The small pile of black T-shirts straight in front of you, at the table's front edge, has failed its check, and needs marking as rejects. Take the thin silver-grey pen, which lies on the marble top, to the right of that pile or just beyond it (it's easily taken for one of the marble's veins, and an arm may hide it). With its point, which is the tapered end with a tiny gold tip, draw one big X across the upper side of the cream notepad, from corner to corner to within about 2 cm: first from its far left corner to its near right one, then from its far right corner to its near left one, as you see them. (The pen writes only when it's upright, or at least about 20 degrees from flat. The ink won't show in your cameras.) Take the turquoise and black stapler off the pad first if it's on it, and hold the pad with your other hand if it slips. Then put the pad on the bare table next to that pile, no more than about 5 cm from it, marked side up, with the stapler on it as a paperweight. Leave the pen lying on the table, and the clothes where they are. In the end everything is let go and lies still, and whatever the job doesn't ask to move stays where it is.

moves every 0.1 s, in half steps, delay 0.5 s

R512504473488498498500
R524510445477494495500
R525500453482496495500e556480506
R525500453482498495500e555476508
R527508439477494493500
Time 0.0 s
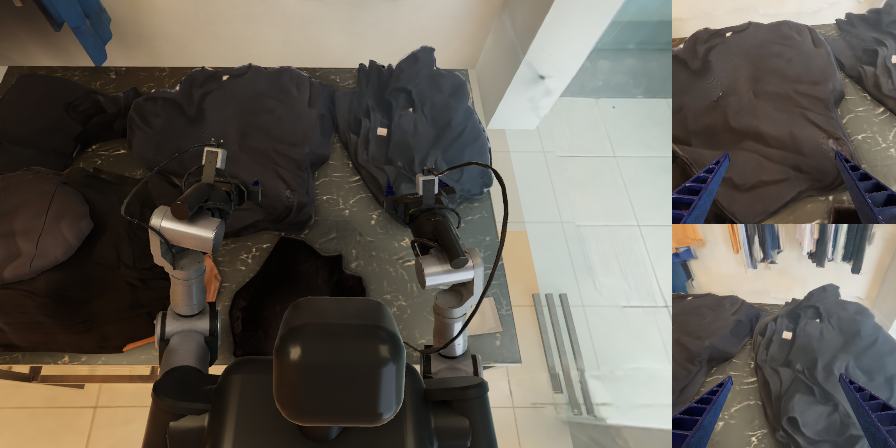C565 R544720382483527595598499518104e565741270 L438721381512558580599499486104e421729289

R525502449481496493500
R525502451481496493500
R525504441477494493500e566458505
R527502451480496495500e571456498
R529506450479496493500
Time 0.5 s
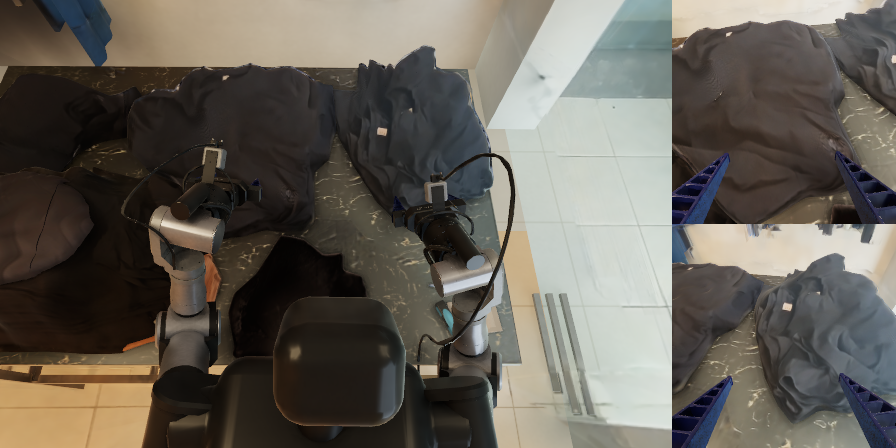C565 R549723370480545587597500522104e575737271 L438721381512558580599499486104e421729289

R531510438475496492500
R527504451481496493500e560452490
R527504449481496491500e572438478
R529510437475496490500
R527508449479496491500
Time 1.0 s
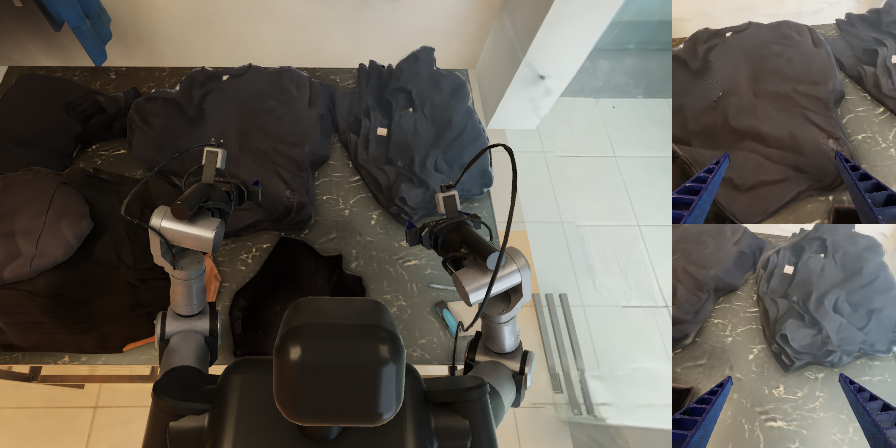C565 R555724356479562575596499527104e588728273 L438721381512558580599499486104e421729289

R527508449479496493500e546442474
R529512439475496492500e549434467
R527508449479498491500
R525512449479496491500
R529516439475494490500e529450470
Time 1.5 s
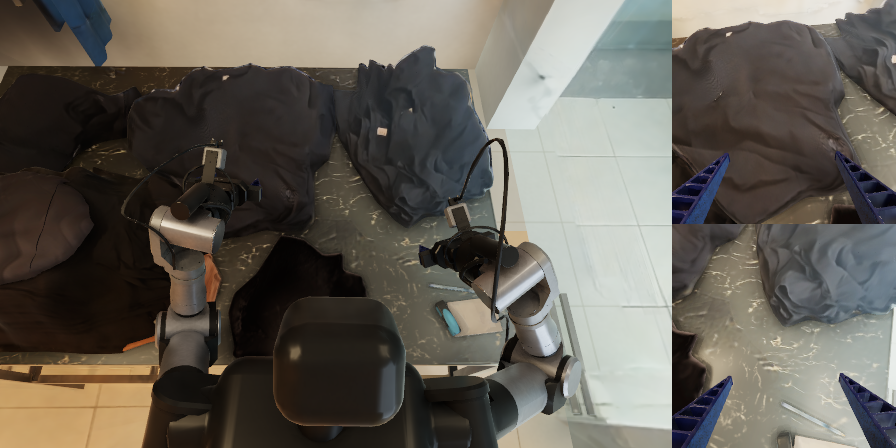C565 R562726341481578560595499532104e602715270 L438721381512558580599499486104e421729289

R527514449479496493500e527448467
R525520451479496491500
R526528443475496490500
R523526451479496491500e514462474
R520534456479496491500e516454474
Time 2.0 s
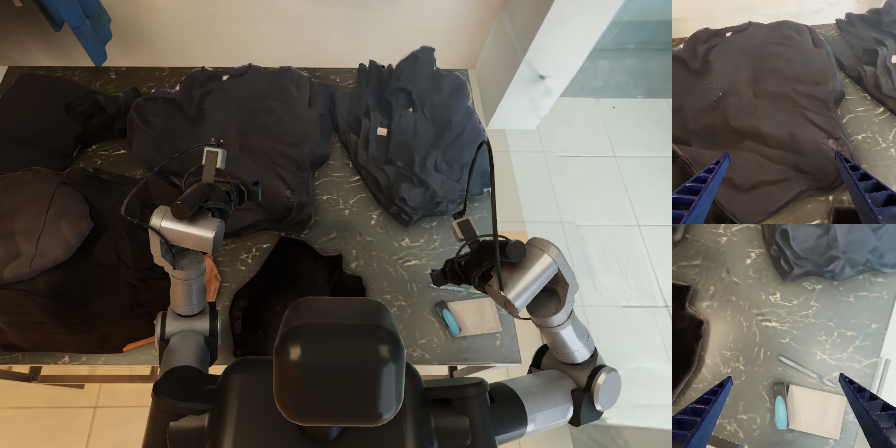C565 R567729329484588544593499536104e611704265 L438721381512558580599499486104e421729289

R520542458477494491500
R516542462479496491500
R509524477489498494500e507462491
R506524489490498497500e507448495
R505528491489498494500
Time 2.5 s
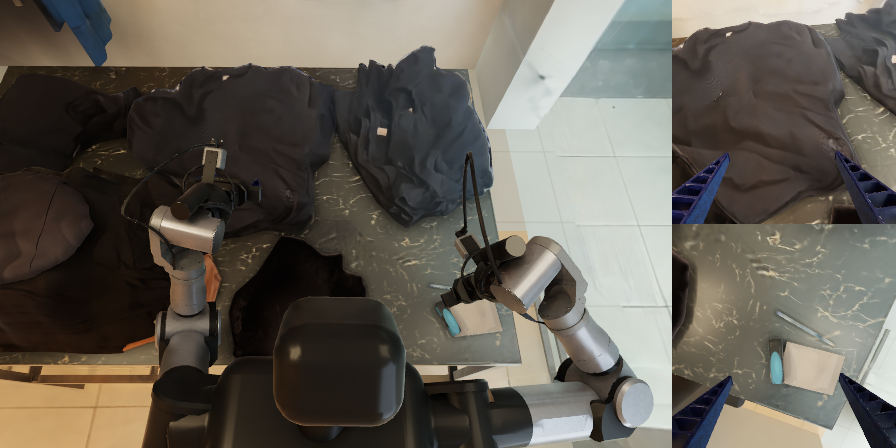C565 R574735314491597523592499540104e616693258 L438721381512558580599499486104e421729289

R503528490489498494500
R503522494492498497500e499462510
R503518496494498497500e499454506
R505516495492498497500
R501514494494498497500
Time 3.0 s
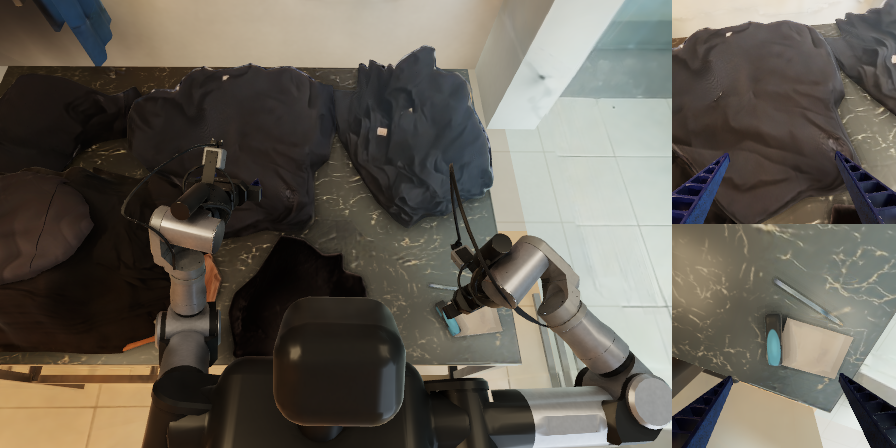C565 R577743308496599510590500543104e617683256 L438721381512558580599499486104e421729289

R501514496494500497500e496486512
R501514496494500497500e496486512
R502508498
hold
hold
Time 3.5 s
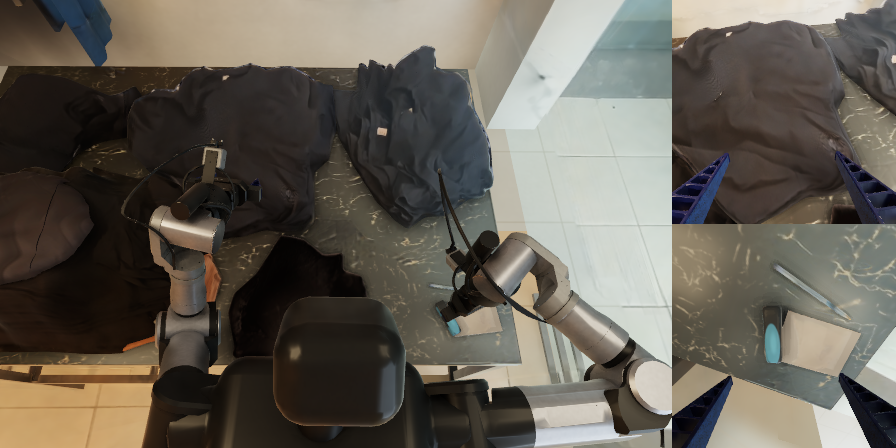C565 R578748306499600503590500545104e617677259 L438721381512558580599499486104e421729289

hold
hold
R484526500500502500460
R468550499500504500460
R471540494498500502470
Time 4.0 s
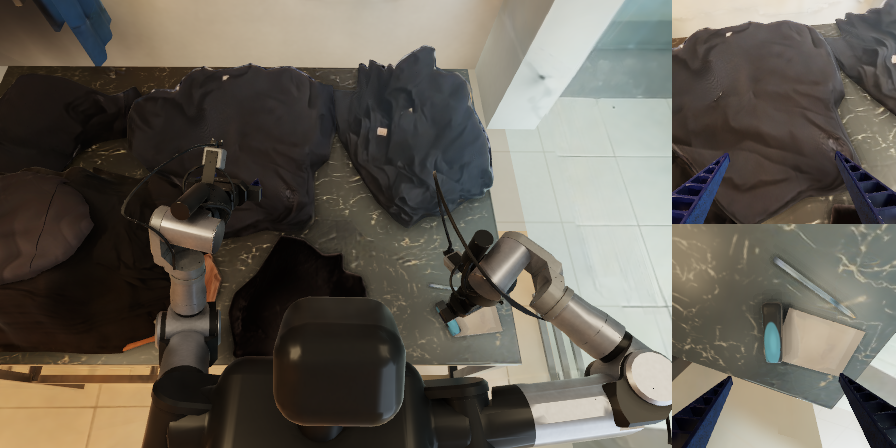C565 R578750306500600500589500545104e617677261 L438721381512558580599499486104e421729289

R486540496498500502490
R494548501e497514504
R493550495500504500500e497512504
R498526498
R497522495
R498526500
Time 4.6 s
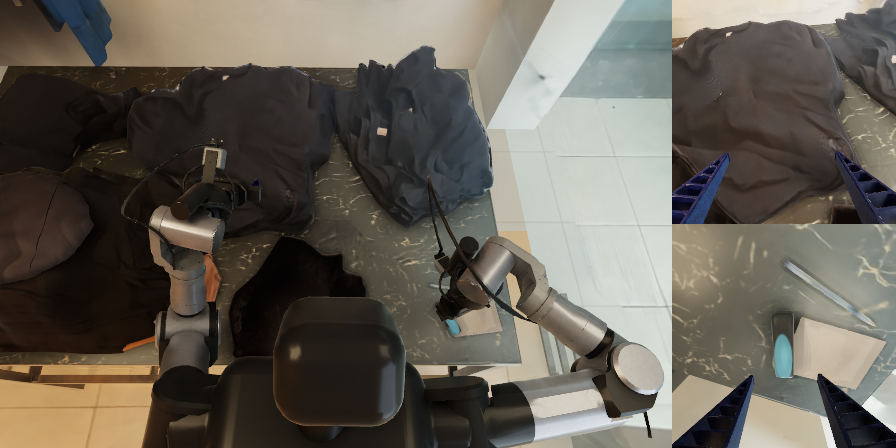C565 R574758306500600500590500543062e616684264 L438721381512558580599499486104e421729289

R498526498
R500520498
R500516498
R498516498
R498516500
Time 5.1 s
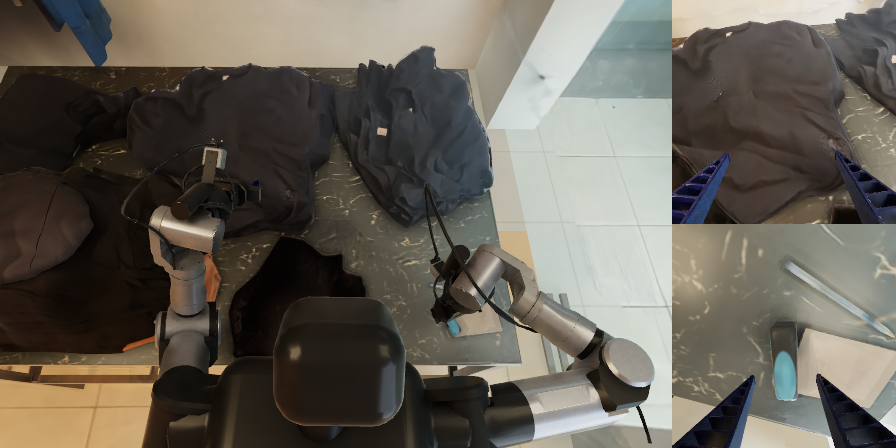C565 R573767306501600501591499541061e615687264 L438721381512558580599499486104e421729289

R498516500
R500512498
R500506498
hold
hold
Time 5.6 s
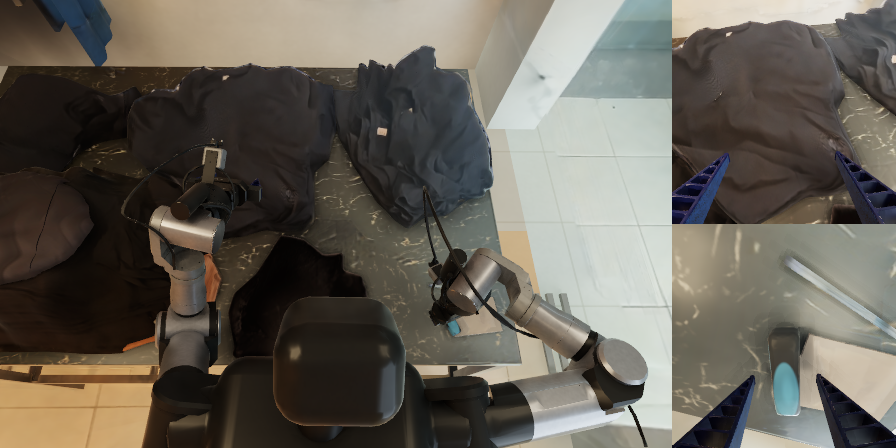C565 R573771306501600501591499541061e615690264 L438721381512558580599499486104e421729289

hold
R498500500500500502460
R500500500500500502460
R500500500500500500465
R500500500500500500484
R500500498500500500486
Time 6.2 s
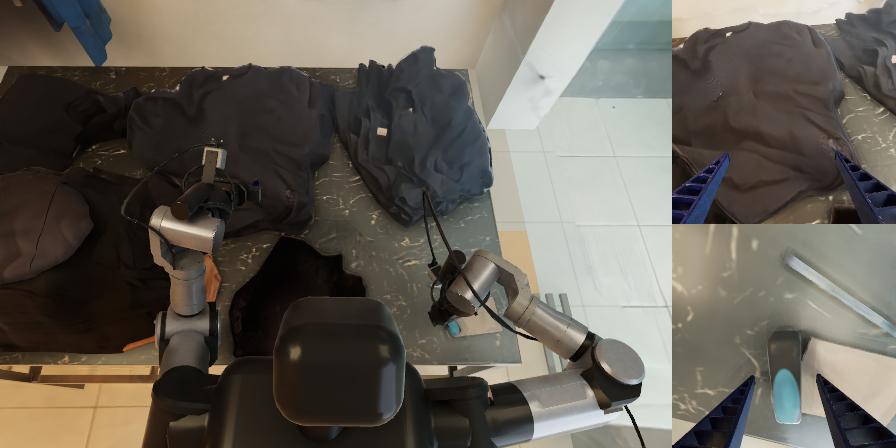C565 R573773306501600500591499541061e615691264 L438721381512558580599499486104e421729289

R498500498498500500487
R498500498498500500487
R500500500500500500487
R499486504500510500490
R499472508500520500490
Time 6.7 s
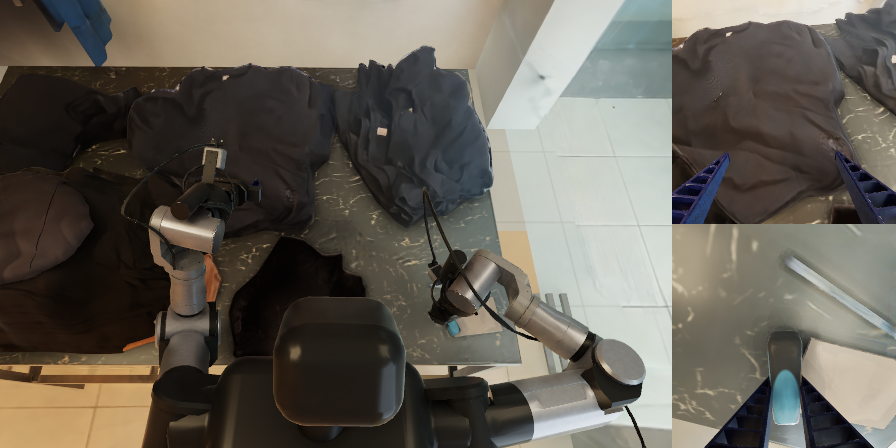C565 R573773306500600501591499541026e615691264 L438721381512558580599499486104e421729289

R499472524502530500490
R497482532502536498490
R493490535500538500490
R493492535500536500490
R495494534500538500490e490500527
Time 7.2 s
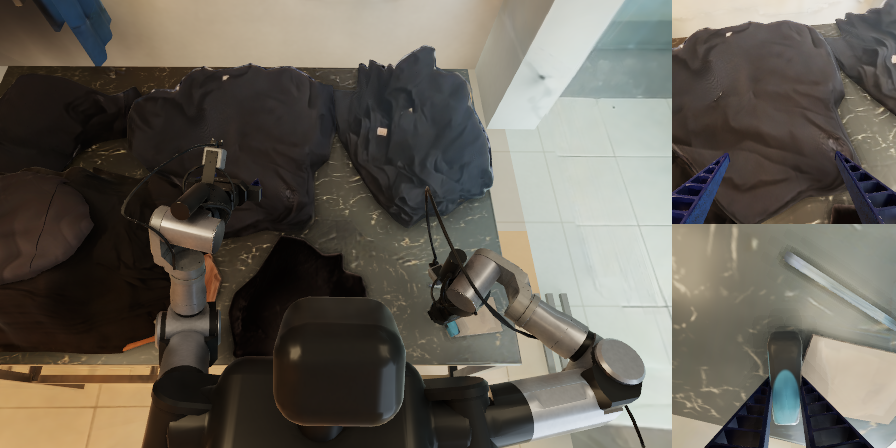C565 R572773305500600499592500539026e615691264 L438721381512558580599499486104e421729289

R493496533500538500490e490496525
R495496536500538498490
R493498533500538500490
R495498534502538500490
R495498534500538498490
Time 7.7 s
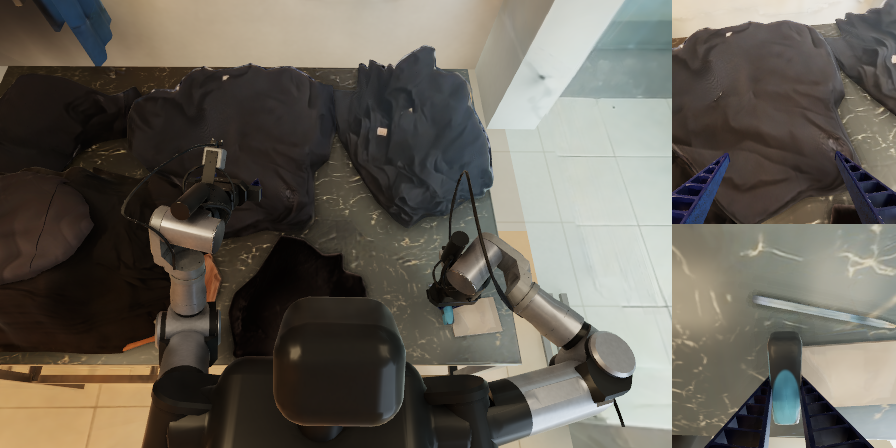C565 R571768313500600500600500504026e613693269 L438721381512558580599499486104e421729289

R493496535500536500490e488496527
R493498535502536500490e490490525
R497498536500538498490
R495498534500538500490
R495498534500538500490
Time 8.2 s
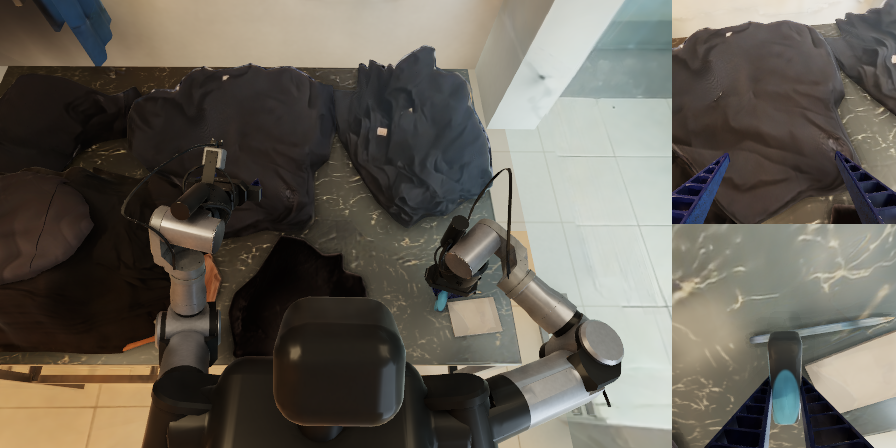C565 R570768321500600500595500468026e610695275 L438721381512558580599499486104e421729289

R495498536500538498490
R493496535502538500490e487494522
R493498533502538500490e489490521
R495498534500538498490
R493500533500538500490
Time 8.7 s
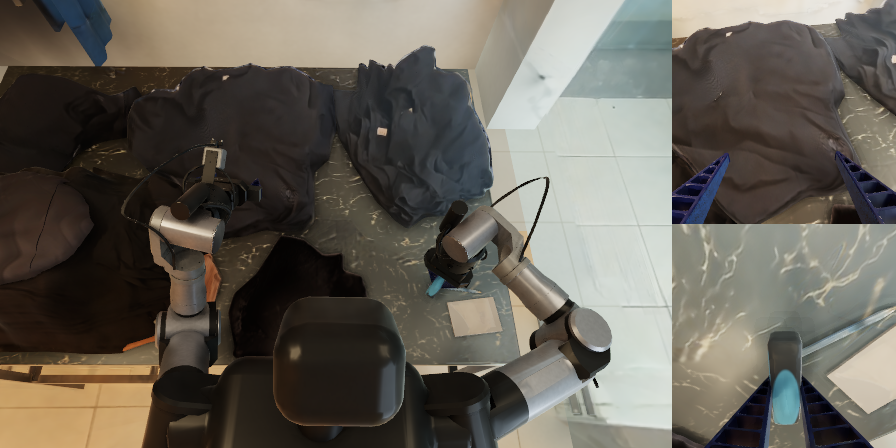C565 R568768329500600499578500438026e607695280 L438721381512558580599499486104e421729289

R493500533500538500490
R495502534500538500490
R493504531500536500490
R496508526500530498490e488496516
R495506520500522500490e492492513
